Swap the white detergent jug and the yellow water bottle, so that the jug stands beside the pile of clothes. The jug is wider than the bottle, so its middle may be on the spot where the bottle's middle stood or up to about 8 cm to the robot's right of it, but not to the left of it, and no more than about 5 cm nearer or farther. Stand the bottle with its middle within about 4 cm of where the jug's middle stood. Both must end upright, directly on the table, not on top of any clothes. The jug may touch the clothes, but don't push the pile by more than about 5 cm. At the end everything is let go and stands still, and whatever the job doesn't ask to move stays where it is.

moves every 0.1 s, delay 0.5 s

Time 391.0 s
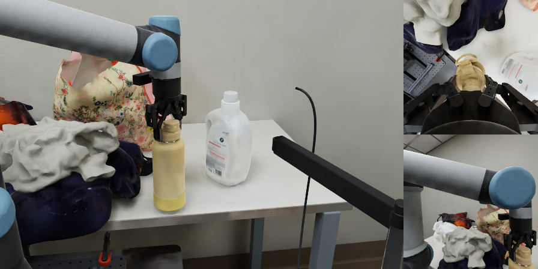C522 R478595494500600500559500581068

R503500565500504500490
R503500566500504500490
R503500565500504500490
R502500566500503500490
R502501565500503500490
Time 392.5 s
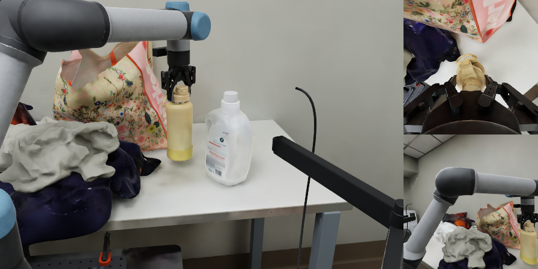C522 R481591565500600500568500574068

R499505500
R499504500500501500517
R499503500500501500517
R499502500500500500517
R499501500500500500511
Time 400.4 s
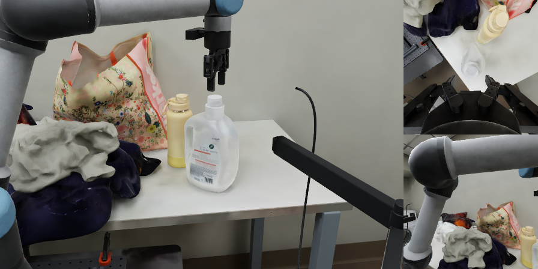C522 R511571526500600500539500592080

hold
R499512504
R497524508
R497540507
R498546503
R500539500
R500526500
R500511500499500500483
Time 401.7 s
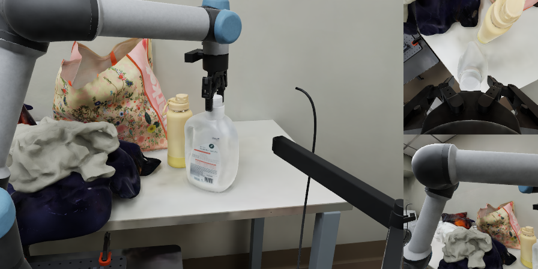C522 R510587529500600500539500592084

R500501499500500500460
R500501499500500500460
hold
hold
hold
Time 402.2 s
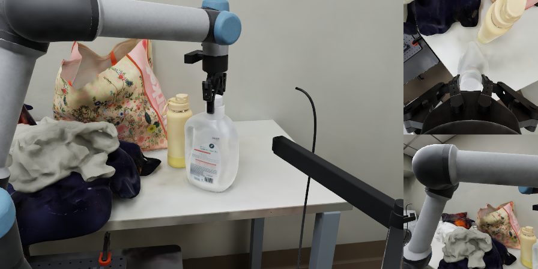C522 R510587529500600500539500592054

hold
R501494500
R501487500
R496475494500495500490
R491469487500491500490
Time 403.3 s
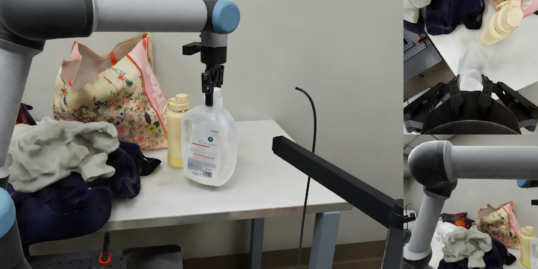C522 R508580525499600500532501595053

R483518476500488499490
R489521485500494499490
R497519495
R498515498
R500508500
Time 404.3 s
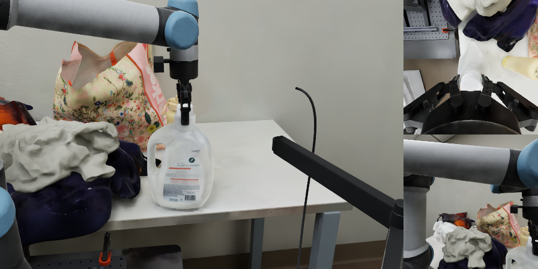C522 R489586500500600500488500599053

R500500500500500500532
R500500500500500500524
R500500500500500500512
hold
hold
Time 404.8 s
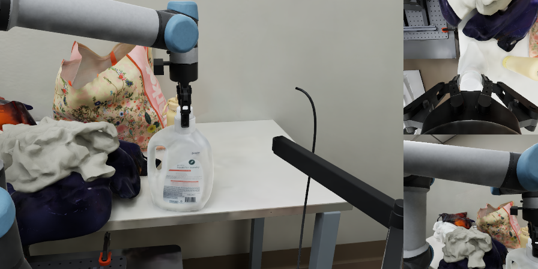C522 R489587500500600500488500599057

hold
R500490500
R500480500
R500464505
R499454510
R496458535501501499500
R494471556500503499500
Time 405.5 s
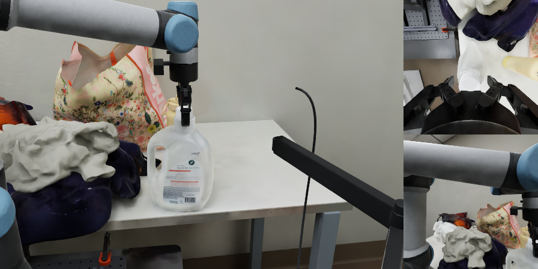C522 R489587500500600500488500599085

R492488573500506500500
R491496574500509500500
R491505575500511500500
R491510575500512500500
R491515574500513500500
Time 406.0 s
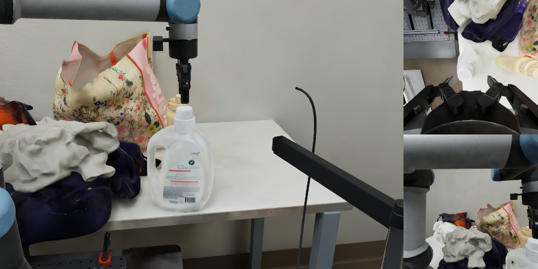C522 R488572507500600500488500599085

R491518572500513500500
R492517563500512500500
R493514553500512500500
R495510537500510500500
R496507528500509500500
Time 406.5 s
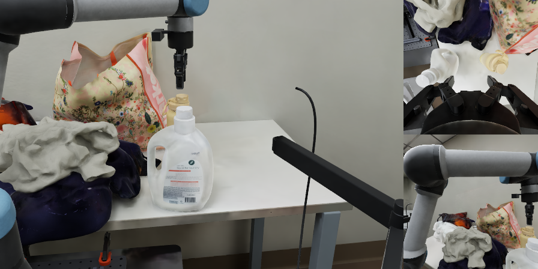C522 R484573540500600500504500600085

R498503514500505500500
R498501506
hold
hold
R499498501
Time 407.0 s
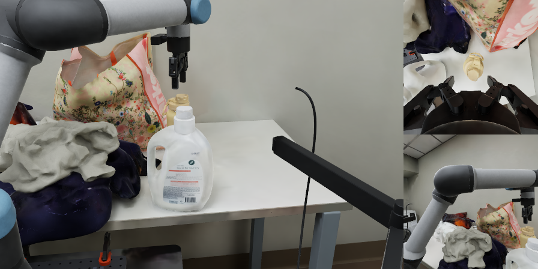C522 R481580564500600500522500598085

R499498501
hold
hold
hold
R500512500
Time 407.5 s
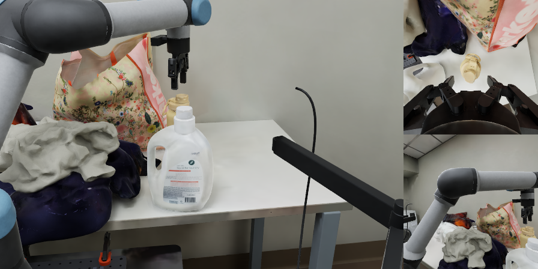C522 R481581567500600499525501597085

R500525500
R500542500
R500548500
R500540500
R500528500
R500512500500500500494
R500506499500500500494
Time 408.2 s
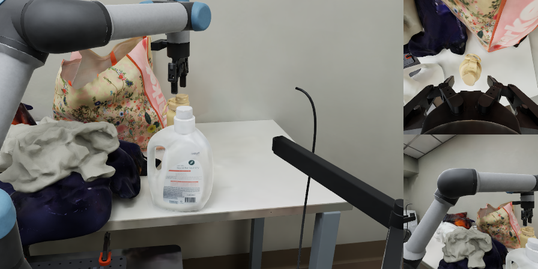C522 R481586567500600500525500597085

R499500499500500500460
R499498499500500500460
R500499499500500500460
R500500499500500500460
R500499500500500500460
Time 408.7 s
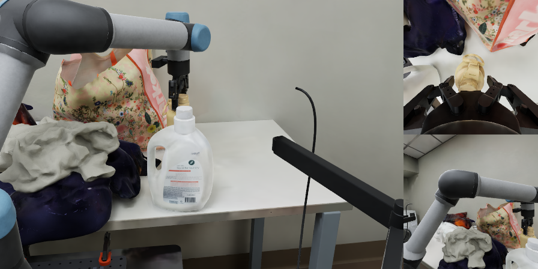C522 R481598567500600500525500597081

R500499500500500500460
R500493500
R500486500
R507475495
R515467491
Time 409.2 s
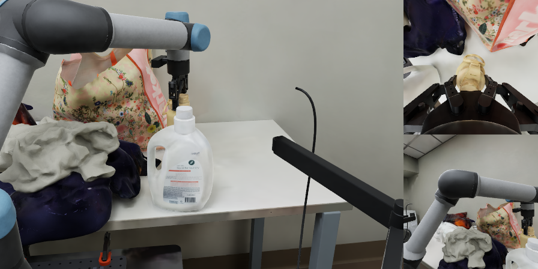C522 R480598567500600500525500597068

R533470481
R545477474
R555488467
R555492466
R556497466
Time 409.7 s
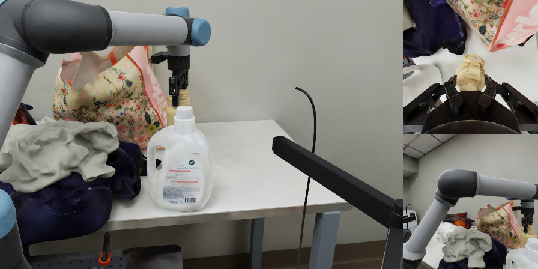C522 R481593566500600500525500597068

R555499466
R549506471
R542513475
R527520485
R517524490
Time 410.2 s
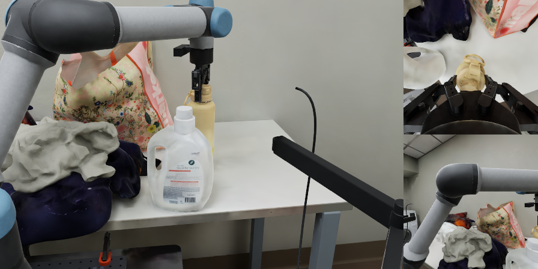C522 R502587553500600500525500597068

R506523497
R504519498
R501513500
R501510500
R501507500
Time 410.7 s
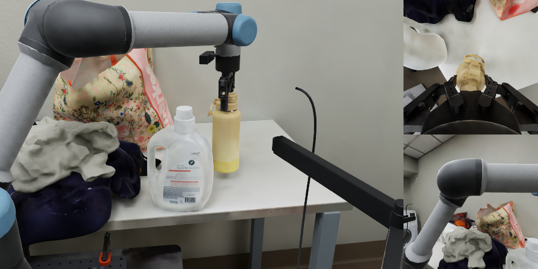C522 R520591542500600500525500597068

R501505500
R500504500
R500503500
R500503500
R501502500
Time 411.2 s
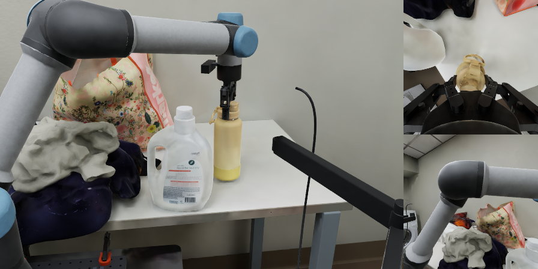C522 R521597542500600500525500597068

hold
R500500500500500500517
R500500500500500500517
R500495500500500500517
R500490500500500500511
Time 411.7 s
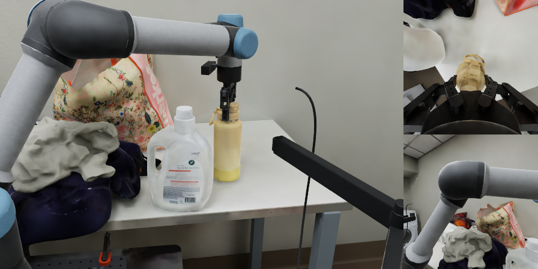C522 R521598542500600500525500597068

R500476500
R500465500
R500448500
R500439500
R500446499
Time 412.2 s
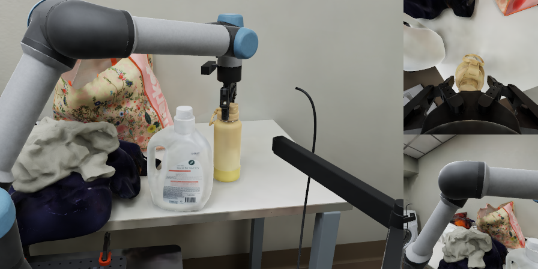C522 R521597542500600500525500597085

R500461499
R500483499
R500492500
hold
hold
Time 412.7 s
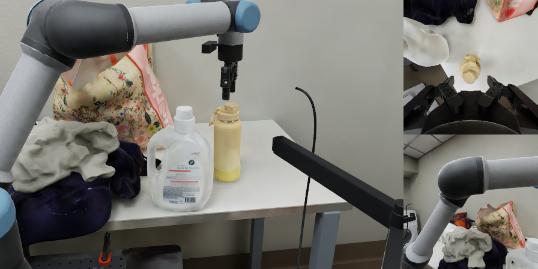C522 R521579542500600500525500597085

hold
hold
hold
hold
hold
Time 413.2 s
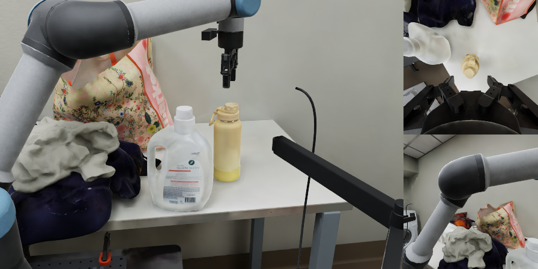C522 R521573542500600500525500597085

hold
hold
hold
hold
hold
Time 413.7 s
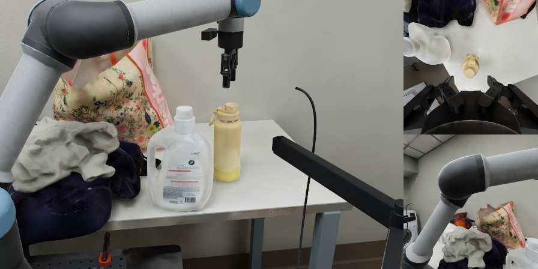C522 R521573542500600500525500597085

done
